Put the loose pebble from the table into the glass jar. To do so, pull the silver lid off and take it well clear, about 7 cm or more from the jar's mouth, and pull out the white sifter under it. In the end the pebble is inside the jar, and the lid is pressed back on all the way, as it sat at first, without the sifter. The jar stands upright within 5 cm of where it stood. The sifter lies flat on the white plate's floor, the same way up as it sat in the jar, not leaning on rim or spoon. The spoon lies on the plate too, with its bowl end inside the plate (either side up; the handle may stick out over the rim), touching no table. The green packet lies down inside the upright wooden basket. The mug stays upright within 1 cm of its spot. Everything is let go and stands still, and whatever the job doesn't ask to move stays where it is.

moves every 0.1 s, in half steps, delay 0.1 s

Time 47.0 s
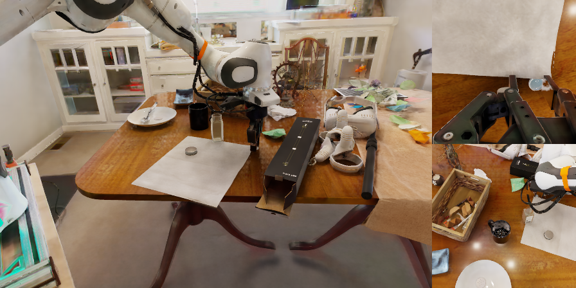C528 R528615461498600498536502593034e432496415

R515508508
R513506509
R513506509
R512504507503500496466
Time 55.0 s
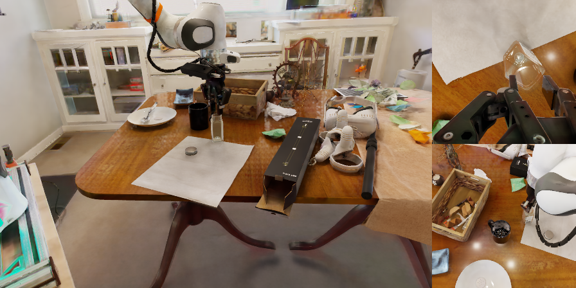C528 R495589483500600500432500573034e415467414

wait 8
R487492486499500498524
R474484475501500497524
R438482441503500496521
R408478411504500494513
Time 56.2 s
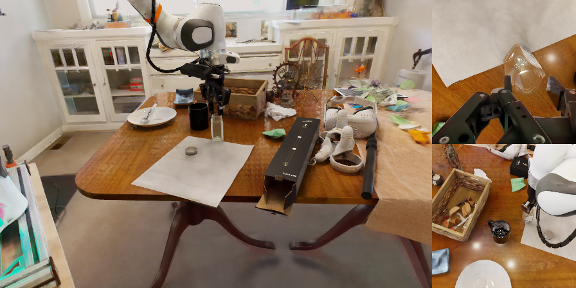C528 R494589481499600500432500573050e414465413

R383490390505500493500
R368500377507500492500
R387534394507500492500
R408562415506498490500
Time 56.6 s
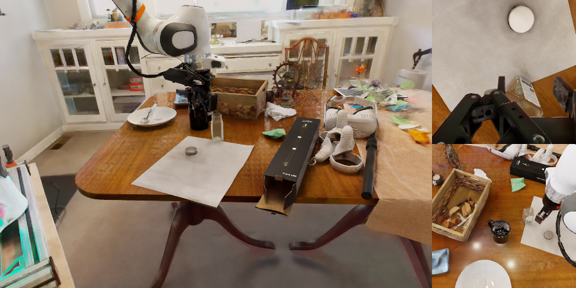C528 R482591469501600501433500574058e408456408

R441584446504498494500
R464594471502498499500
R482580491
R496564502501498502500
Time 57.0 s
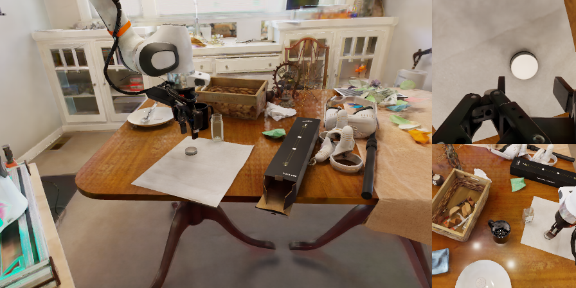C528 R471602459503600501433501574058e406454406

R505540506
R512518512
R516506515506498499500
R514500515506498499500
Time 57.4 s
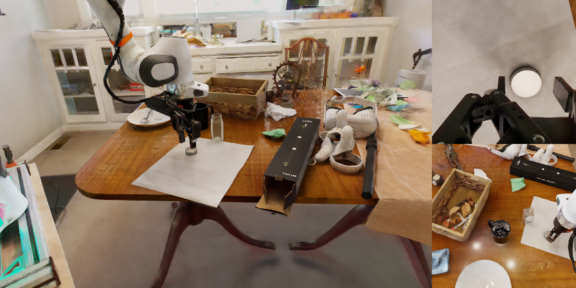C528 R470608458502600499433502574058e409457409

R513500514506498499500
R512502512506498499500
R511502510
R507504505
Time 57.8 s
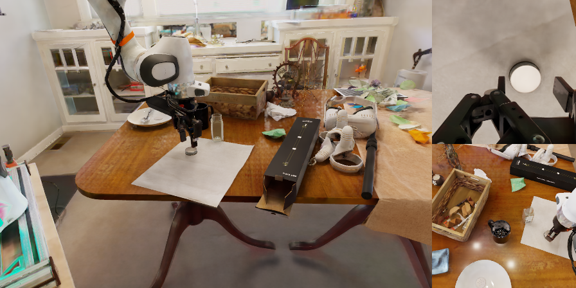C528 R471608459502600501433501574058e409458409

R504504503
hold
hold
hold
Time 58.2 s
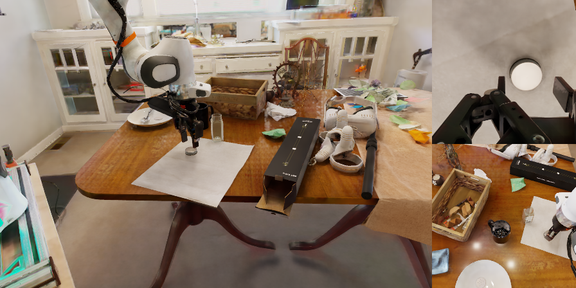C528 R472609459502600502432500574058e410458409

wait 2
R499512498498500501500
R497526499495500503500
R497534499495500504500
R500540500495500504500
R500536500
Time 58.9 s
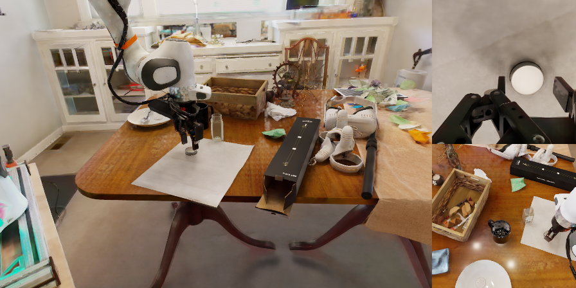C528 R471611459501600501432500573058e411460410

R501532502
R501520502
R501510502
R503504501
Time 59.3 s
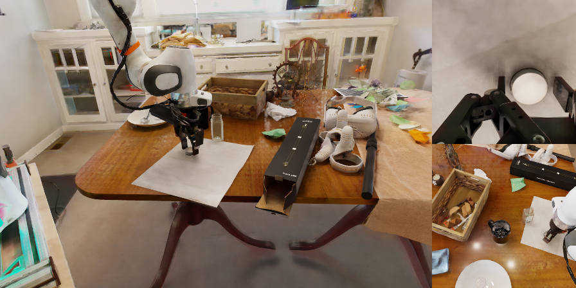C528 R471616459500600500432500573058e413463412

hold
hold
hold
R500500500500500500460
R500500500500500500460
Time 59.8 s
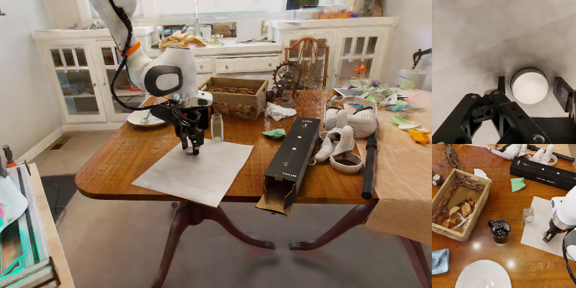C528 R471616459500600500432500573057e413463412

R500500500500500500460
R500500500500500500460
R500502500500500500460
R500500500500500500460
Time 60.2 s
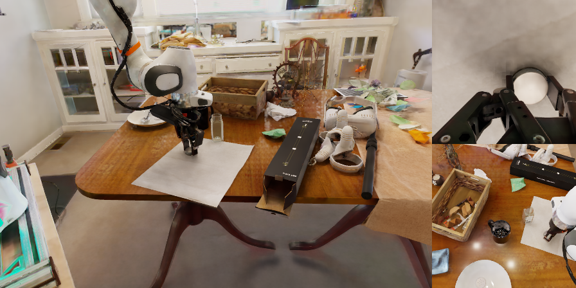C528 R471616459500600500432500573042e413463412

R500500500500500500460
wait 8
R497482499
R497464499
R496424497
R493388495
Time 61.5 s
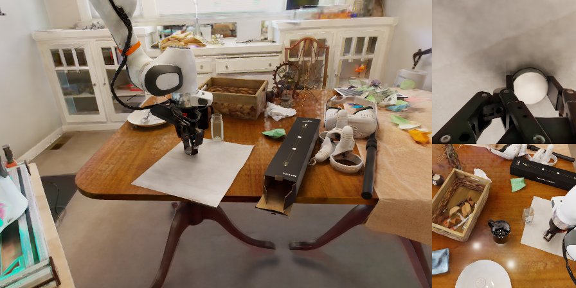C528 R472615460500600500432500573042e412462412

R488360488
R482344477
R482344477
R486348480494500501490
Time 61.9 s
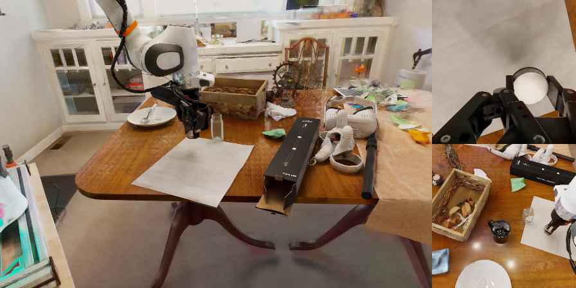C528 R474599462500600503432498573042e407455406

R510376506494502501490
R534402530493502499490
R566444559493504499490
R590476581491504500490
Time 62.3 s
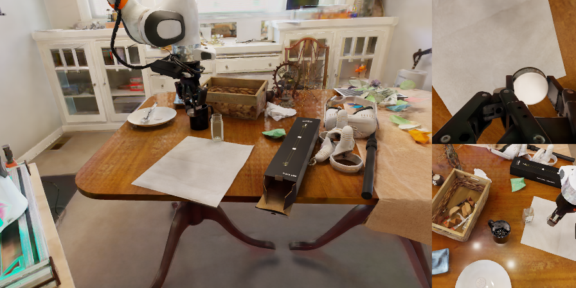C528 R477580466500600504431497572042e402449401

R596506585491506500490
R598524584489506501490
R579540564491506500490
R563546548491506500490
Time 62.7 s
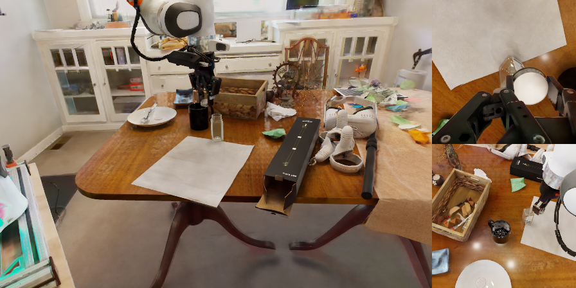C528 R488578478500600503430497572042e408455407

R540544527491506500490
R524538513493506499490
R513522505494506501490
R509506500496506500490
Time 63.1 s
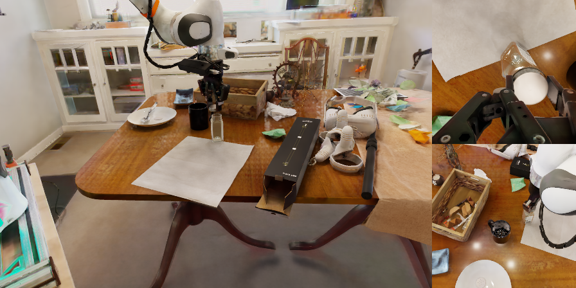C528 R494586483500600502430499572042e413464412

R506496499496506500490
R504492498496506500490
R501492497496506500490
R501494497496506500490
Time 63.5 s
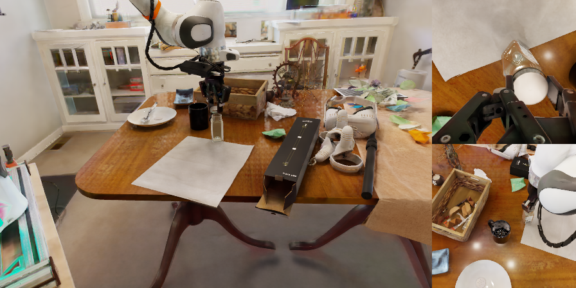C528 R495587483500600502430499572042e414465413

R500496496496506500490
R500496496496504500490
R500498496
R503500496
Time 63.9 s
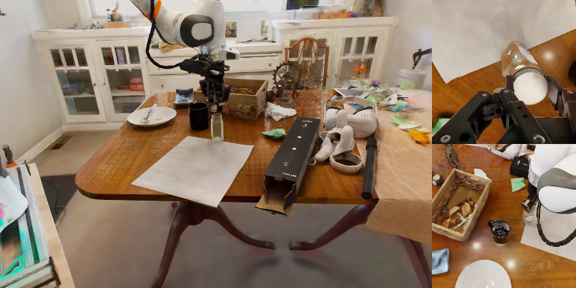C528 R495586483499600501433499574042e414465413

hold
hold
hold
hold
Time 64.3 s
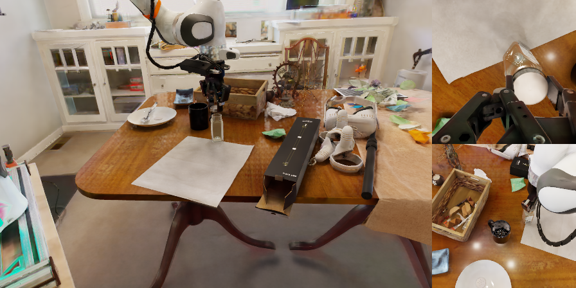C528 R495586483499600500433500574042e414465413

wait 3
R500504500
R500510500
R500514500
R500518500
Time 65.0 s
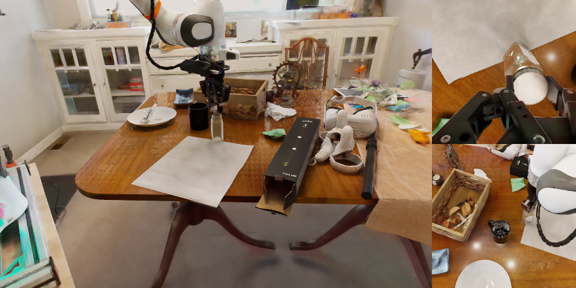C528 R495587482499600499432500574042e414465414

R501520502
R502520504
R504520505
R505518506
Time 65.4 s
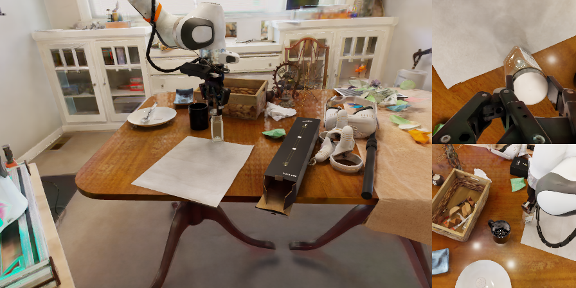C528 R494589482498600498432500574042e415467414

R505518506
R505520506
R503520507
R503520507
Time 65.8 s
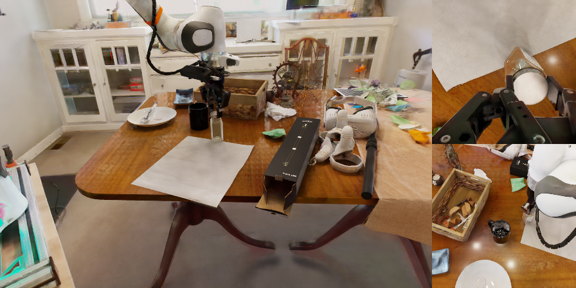C528 R494592482499600498432501574042e415468415

R503516505
R503512505
R501510506
R501510506
